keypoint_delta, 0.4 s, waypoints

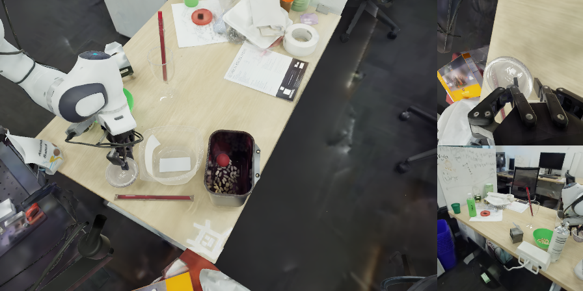R -276 796 346, 0 93 -38, 17 37 91, 35. Camera 845, 1 89 46, 100 -1 0

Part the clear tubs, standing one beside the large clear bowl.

R499473495500512520499501514
